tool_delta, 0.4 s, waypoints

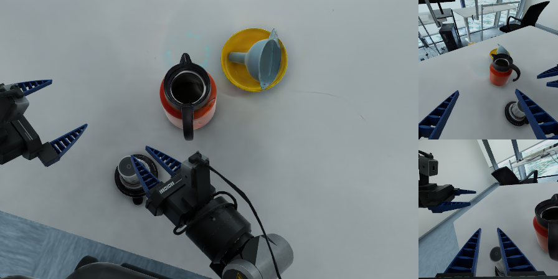R -118 871 142, -70 21 68, 69 45 57, 30. L -256 836 226, 69 46 55, 64 -3 -77, 101. Camera 1104, 0 98 20, 100 0 0

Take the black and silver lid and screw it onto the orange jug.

R482502499498492492542 L500500500500500500500
